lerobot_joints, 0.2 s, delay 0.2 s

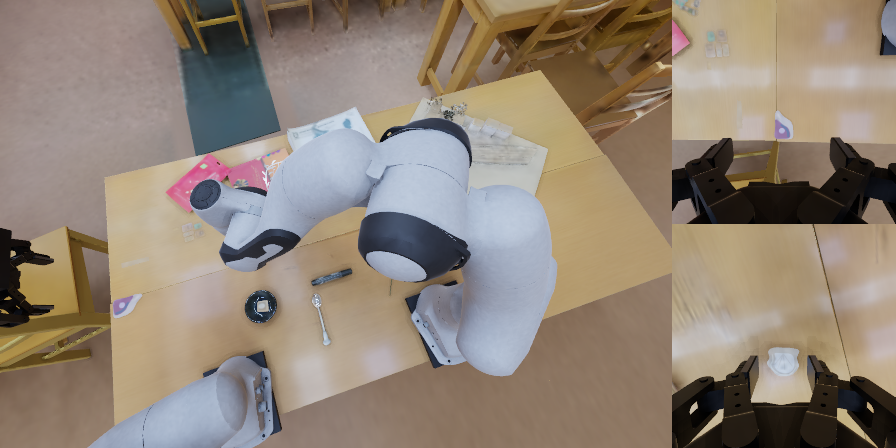R joints 37 35 15 -110 -14 144 124, 392 172 37, 0 0 -100, -94 33 0, 44. L joints 9 -36 19 -144 11 110 66, 317 497 340, 0 -1 -100, -100 1 0, 85. Camera 89 -1 862, 30 -11 -95, -33 -95 1
{"right_j1.pos": 36.6, "right_j2.pos": 35.4, "right_j3.pos": 14.7, "right_j4.pos": -110.5, "right_j5.pos": -14.3, "right_j6.pos": 144.1, "right_j7.pos": 124.2, "right_grip.pos": 52, "left_j1.pos": 9.0, "left_j2.pos": -35.6, "left_j3.pos": 18.6, "left_j4.pos": -144.4, "left_j5.pos": 10.9, "left_j6.pos": 109.6, "left_j7.pos": 66.2, "left_grip.pos": 100}

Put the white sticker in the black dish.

{"right_j1.pos": 37.0, "right_j2.pos": 36.1, "right_j3.pos": 14.4, "right_j4.pos": -109.7, "right_j5.pos": -14.6, "right_j6.pos": 144.2, "right_j7.pos": 124.5, "right_grip.pos": 52, "left_j1.pos": 9.0, "left_j2.pos": -35.6, "left_j3.pos": 18.6, "left_j4.pos": -144.4, "left_j5.pos": 10.9, "left_j6.pos": 109.6, "left_j7.pos": 66.2, "left_grip.pos": 100}
